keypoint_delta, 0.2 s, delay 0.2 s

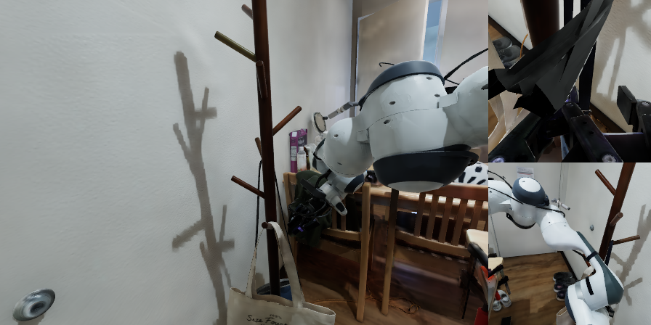R 149 467 724, -78 62 -10, -16 -5 99, 44. Camera 502, -2 24 97, 100 10 0

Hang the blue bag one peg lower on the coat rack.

R526486504500498491495497499
